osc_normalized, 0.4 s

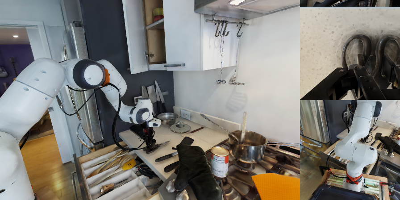R 656 3 16, 1 0 -100, 34 94 0, 30. Camera -3 -570 566, 75 61 -24, 61 -79 -9

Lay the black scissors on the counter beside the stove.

[0.002, 0.000, 0.001, -0.004, 0.001, 0.001, -0.02]
